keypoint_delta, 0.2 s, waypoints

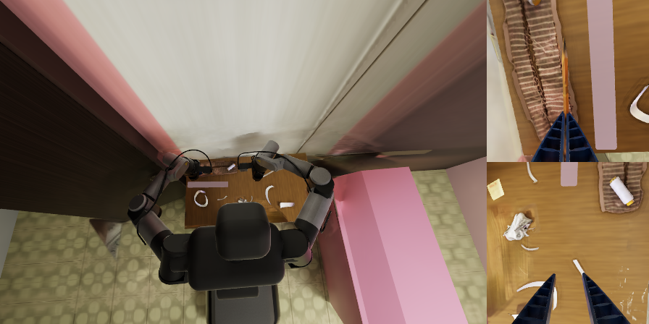R 61 1183 317, -19 97 -12, -6 11 99, 34. L -271 1252 353, 26 96 8, -6 10 -99, 2. Camera 1324, 0 95 32, 100 0 0

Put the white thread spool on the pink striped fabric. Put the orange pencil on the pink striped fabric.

R505500500497495488500500497 L499510507501500504501501495
